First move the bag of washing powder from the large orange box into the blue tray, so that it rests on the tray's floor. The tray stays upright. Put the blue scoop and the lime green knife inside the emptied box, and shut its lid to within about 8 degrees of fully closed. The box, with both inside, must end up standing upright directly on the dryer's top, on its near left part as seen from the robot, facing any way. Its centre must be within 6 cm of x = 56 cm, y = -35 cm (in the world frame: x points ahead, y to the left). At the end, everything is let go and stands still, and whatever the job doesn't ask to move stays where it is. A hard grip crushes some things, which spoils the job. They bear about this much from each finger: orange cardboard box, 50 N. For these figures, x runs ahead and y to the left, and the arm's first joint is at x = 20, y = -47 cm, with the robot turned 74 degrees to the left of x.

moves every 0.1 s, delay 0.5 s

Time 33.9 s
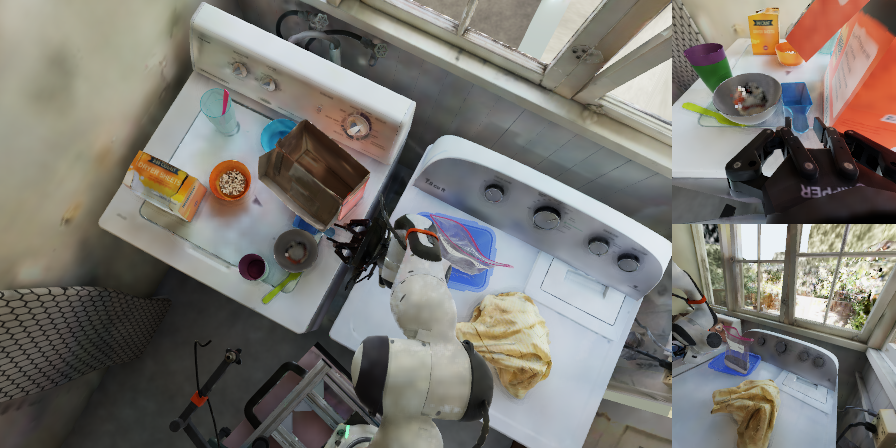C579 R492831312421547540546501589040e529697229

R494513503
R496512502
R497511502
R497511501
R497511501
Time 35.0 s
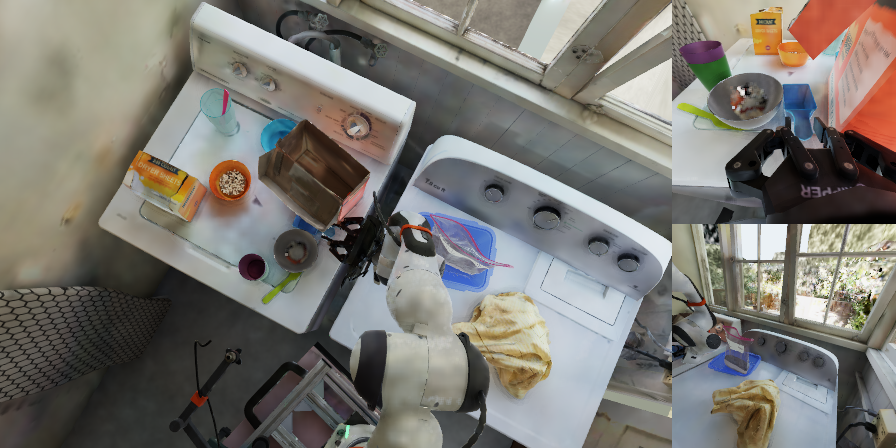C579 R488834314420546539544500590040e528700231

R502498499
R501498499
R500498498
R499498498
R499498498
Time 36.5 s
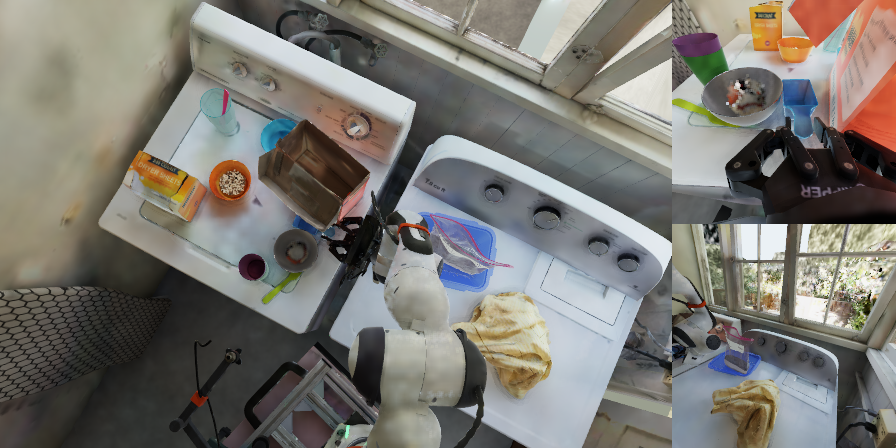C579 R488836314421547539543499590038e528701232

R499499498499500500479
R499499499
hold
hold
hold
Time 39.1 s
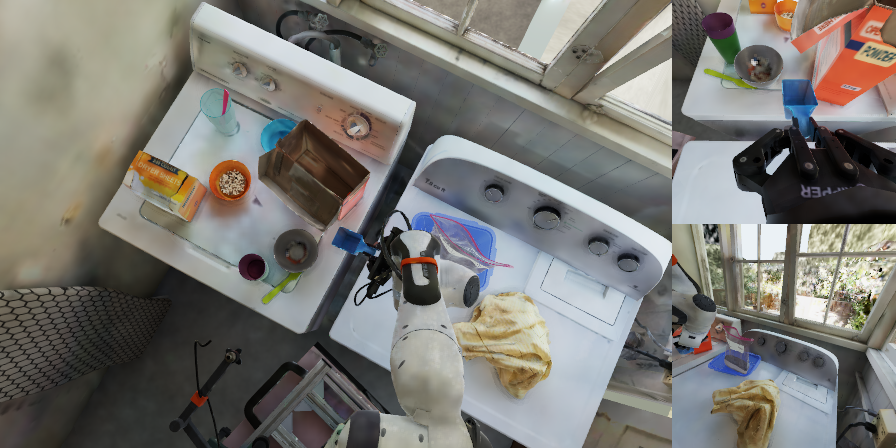C579 R515815297443574536549495587020e523677203

R512448514506477486490
R504451518506477486490
R492454524505477486490
R481457529505476486490
R469460535505475486490
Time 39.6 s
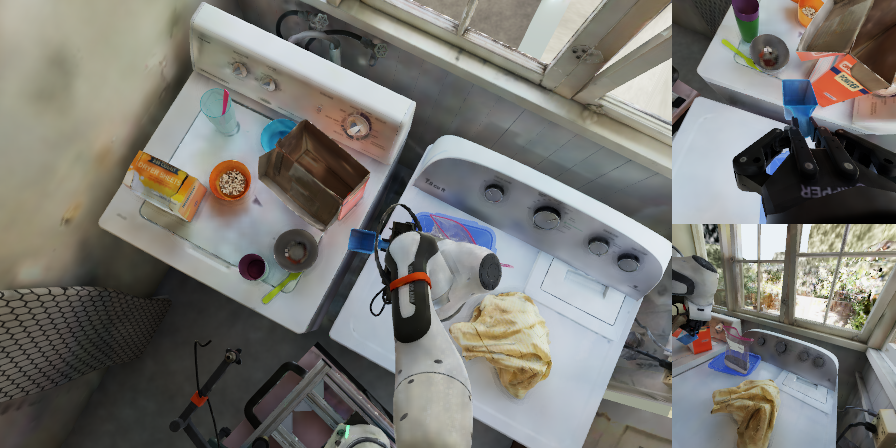C579 R526792297454585527519480596020e520672187

R463462538505475486490
R461463540505475486490
R460464542505475486490
R465471545504477487490
R469478547503479488490
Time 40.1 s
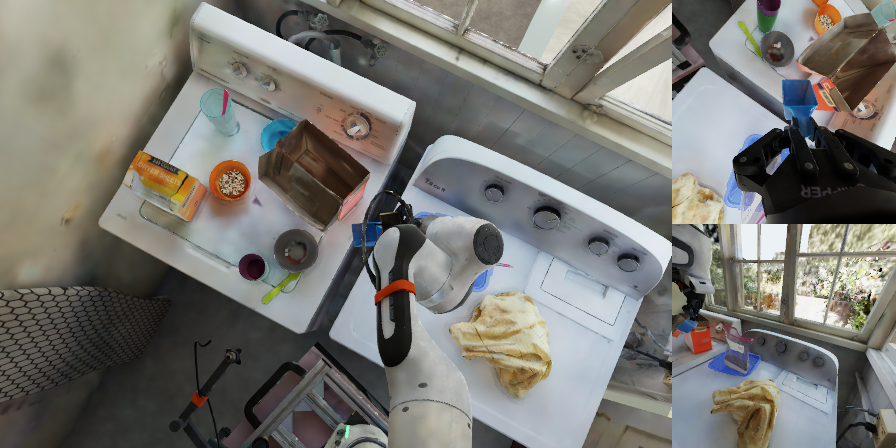C579 R524774302464591522488472595020e518670181

R475486546502482490490
R479495550502484490490
R482501554502486490490
R482504558502486490490
R486505549501489493490
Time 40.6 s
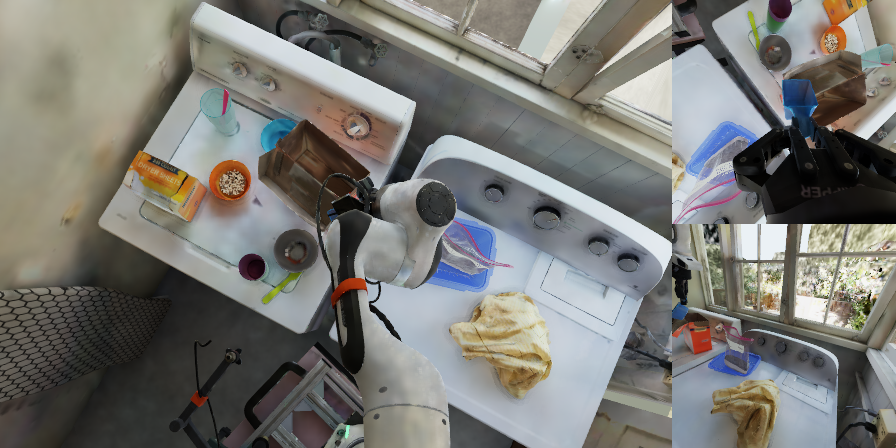C579 R509760313475595520456470585020e515671183

R488507547501491493490
R491508544500493494490
R492508542500493494490
R491508538500494495490
R492508535500494496490
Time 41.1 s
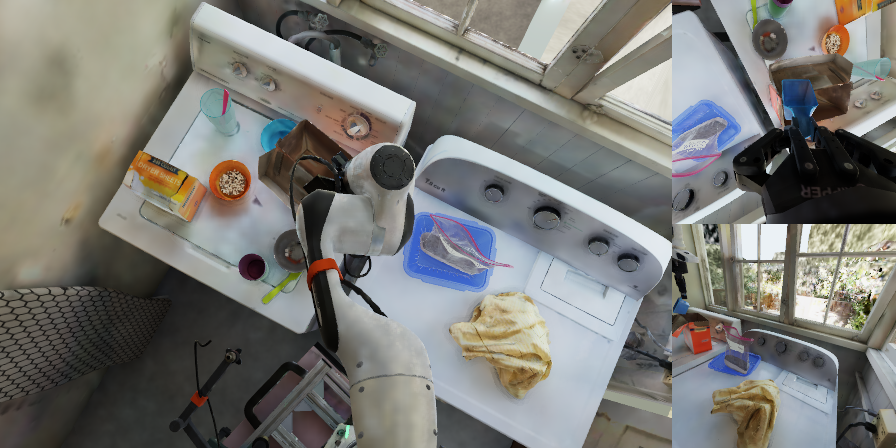C579 R501756326484596521438474574020e515673193

R494507528500496497490
R495507524500496498490
R496506522500496498490
R496506521500496498490
R496506521500496498490
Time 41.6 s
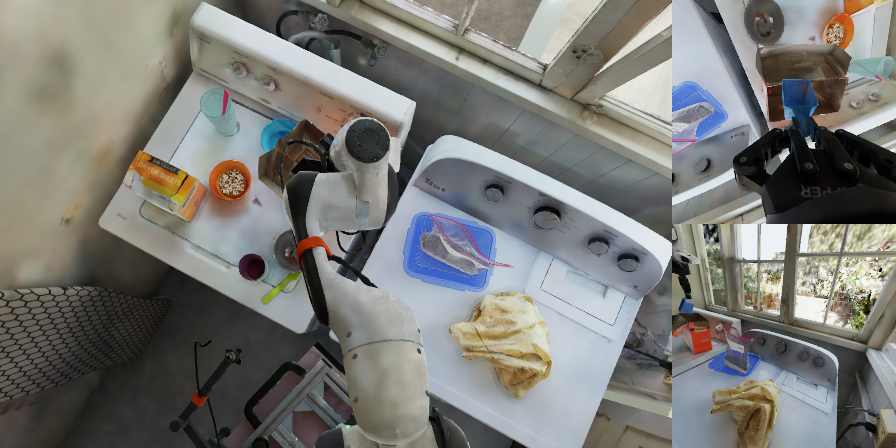C579 R498757337490597522431477569020e514677203

R495507521499496498490
R495507520499496498490
R496507518499497498490
R497506515
R498506512
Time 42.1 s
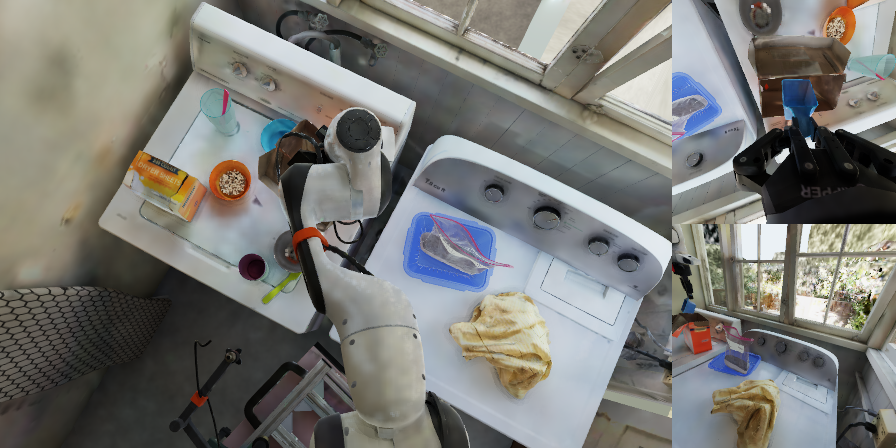C579 R497758342492597523429478567020e514679208

R498505511
R499505510
R499505510
R498505510
R499504508
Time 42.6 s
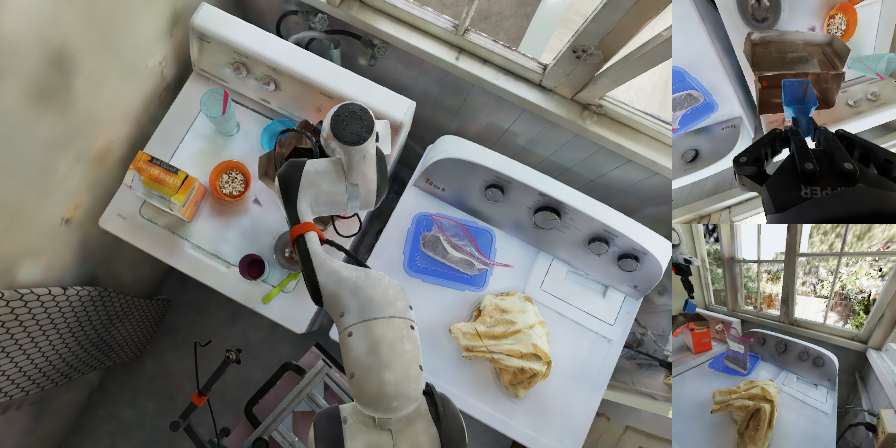C579 R496758345493597523428479566020e513681210

R500502505
hold
R501498499
R501497498
R501498497
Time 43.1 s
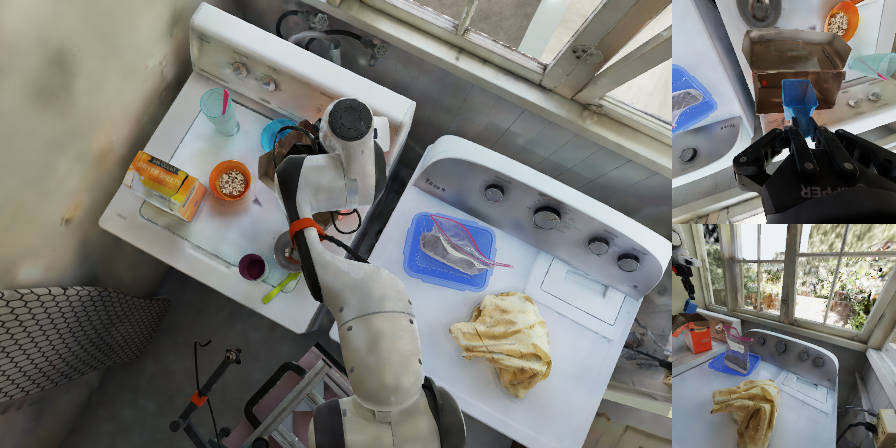C579 R496760346494597522427480565020e513682212

R501499497
R501500497
R501500497
R501500497
R500500497
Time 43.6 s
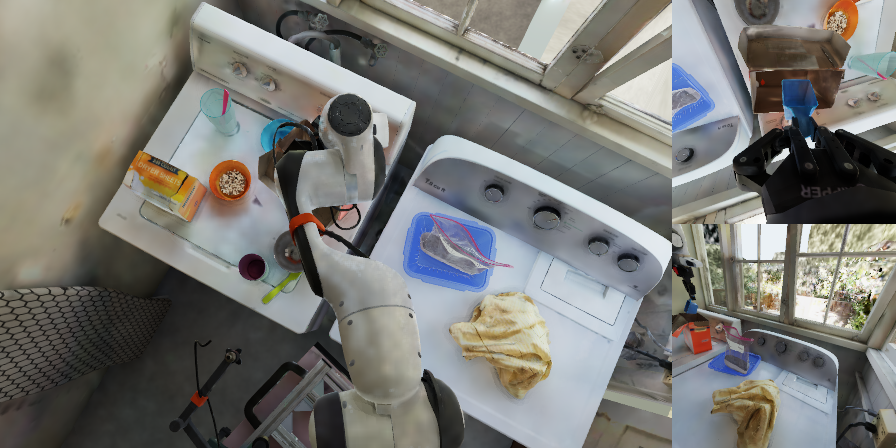C579 R496760348494597522427480565020e513683214

R500500497
R499511497498500498490
R498522498496500496490
R497536500494501493490
R495546505493501492490
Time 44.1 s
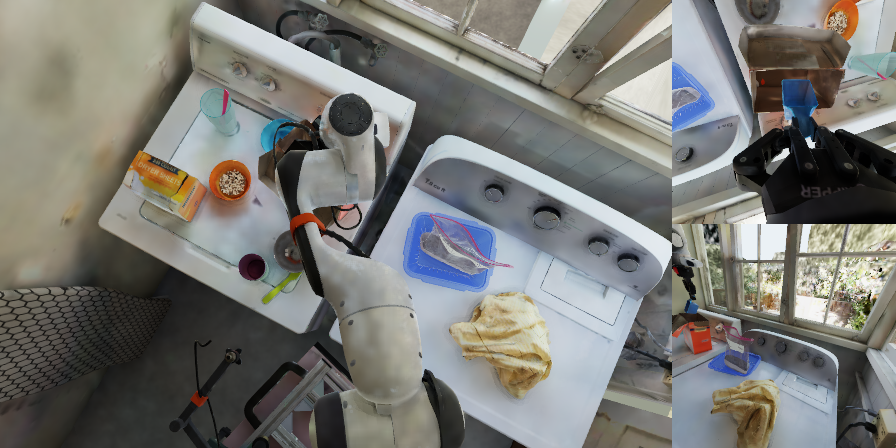C579 R496760348494597522426480565020e513683214

R493541508494502493490
R492543511495503493490
R493543513495503493490
R495534513496503494490
R496538513497503496490
R497541513498503497490
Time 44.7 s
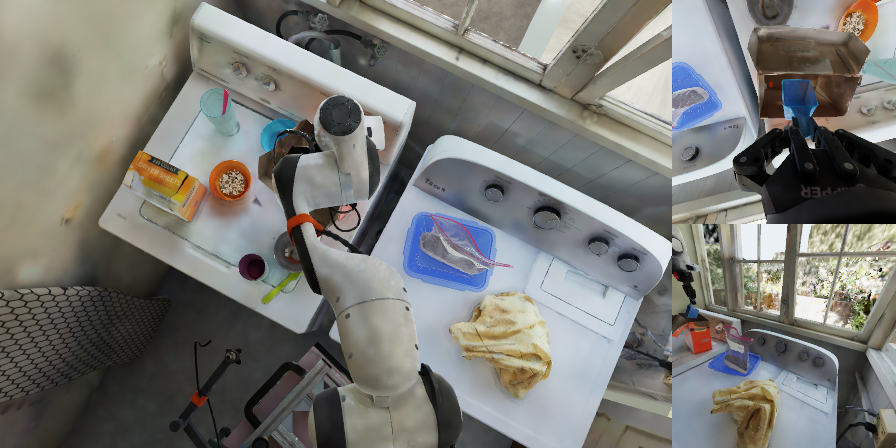C579 R496768345499599516424489564020e513685217

R498535512499503497490
R498539513501503498490
R497543514502503499490
R496536514503502499490
R497541512503502499490
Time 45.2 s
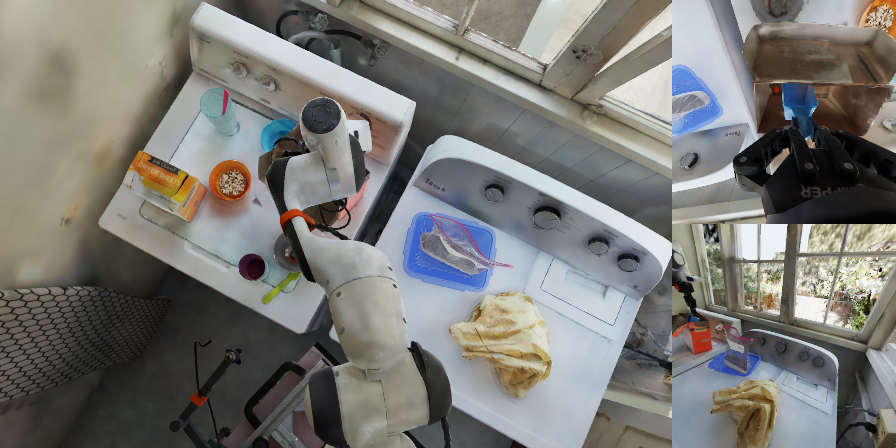C579 R495783346506599509424498565020e511690224

R497544510503502499490
R497538508503502499490
R497538508503502499490
R497534508503503499490
R497530508503503499490
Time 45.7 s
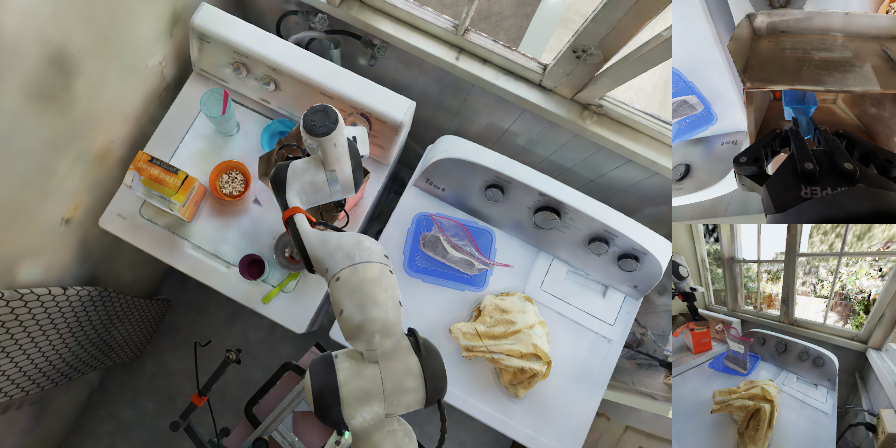C579 R495794346507600507424501565020e511695228

R498527507503502499490
R498523507503502499490
R498520507503502498490
R498516507503502498490
R497514507503502499490
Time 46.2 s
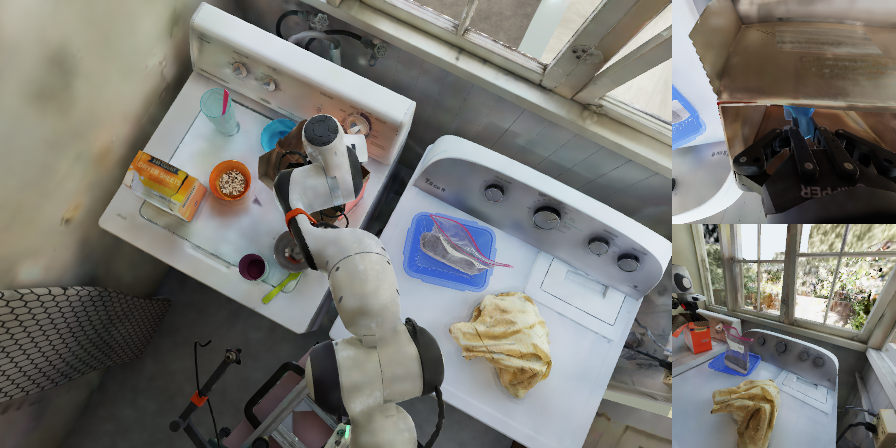C579 R495808347507600507424501565020e511699232

R497514507503502499490
R498515507503502499490
R498516506503503499490
R498514506503503499490
R498512506503502499490
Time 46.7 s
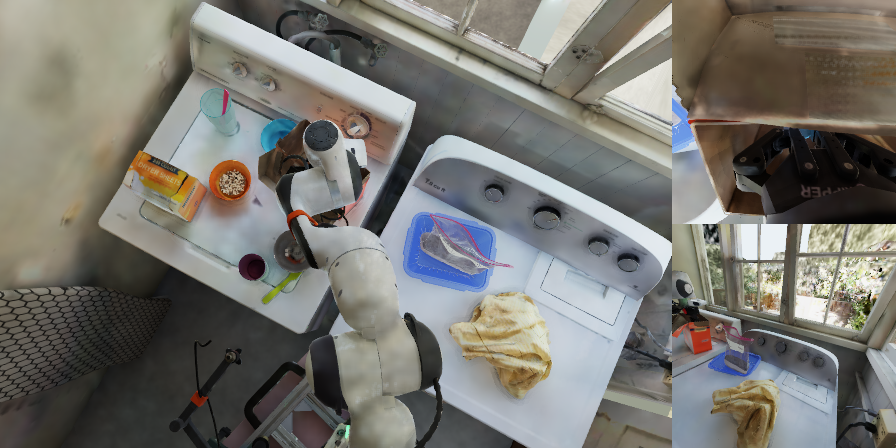C579 R495814347507600507424501565020e511702234

R498509507503502499490
R498507507503502499490
R498506506503502499490
R498506506503502499519
R498506505502502499519
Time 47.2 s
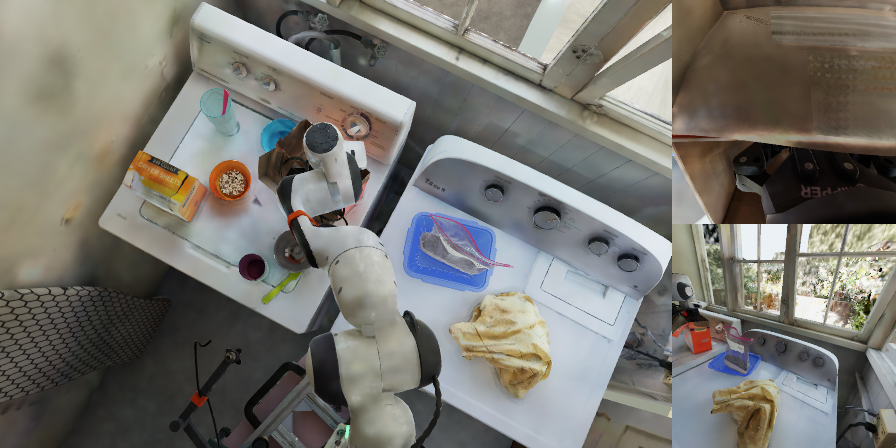C579 R495817347507600507424501565020e511703235

R498505503501501499519
R499503502500501499511
hold
R501498502
R501498502
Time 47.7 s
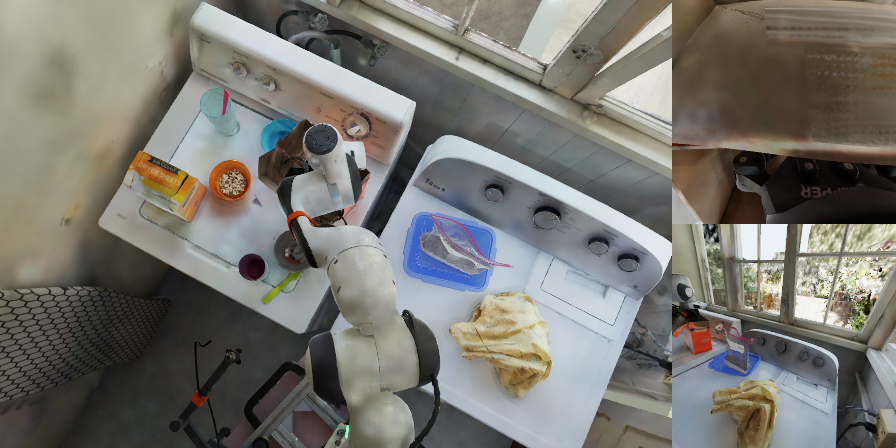C579 R495818348507599508425500566024e510703235

R501498502
hold
hold
hold
hold
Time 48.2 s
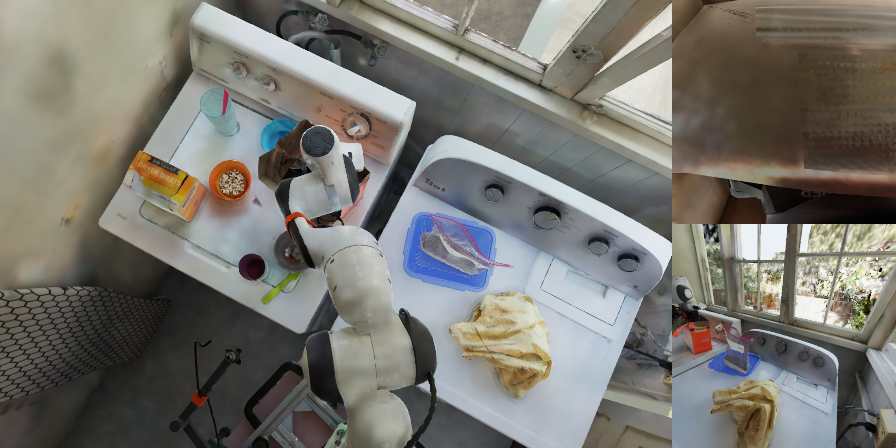C579 R494819348508599509426500567039e509704236

hold
hold
hold
hold
hold
hold
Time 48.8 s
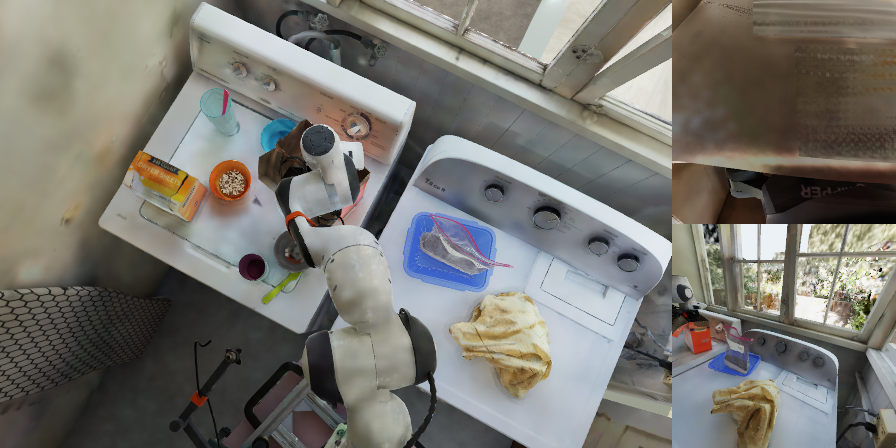C579 R494819349508599510426500567039e509704236

hold
R499489500
R499478500
R499458500
R500441498
